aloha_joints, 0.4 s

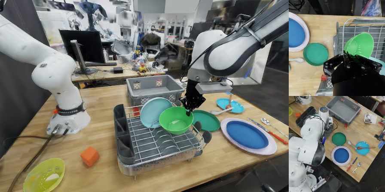R joints -4 28 27 -119 -9 140 28, 517 236 161, -12 7 -99, 1 100 7, 4. Camera 170 565 528, 81 -24 -54, -27 -96 2
[-0.070, 0.495, 0.472, -2.068, -0.156, 2.441, 0.482, 0.04]

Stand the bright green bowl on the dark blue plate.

[-0.153, 0.270, 0.553, -2.155, -0.019, 2.323, 0.403, 0.00]
